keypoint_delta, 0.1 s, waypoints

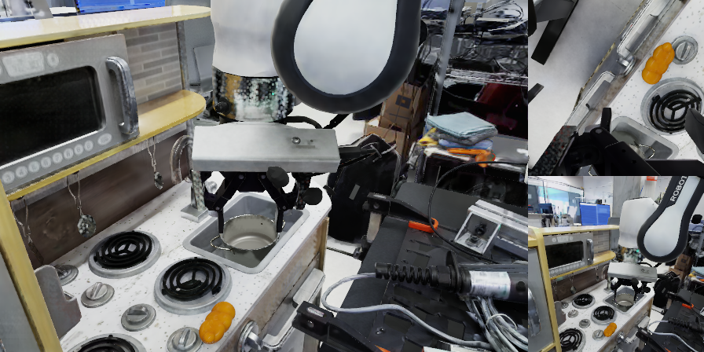R -19 298 423, -4 99 9, -100 -3 -7, 68. Camera 488, 0 47 88, 100 0 0

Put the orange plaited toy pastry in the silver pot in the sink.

R467547494513498494504501520
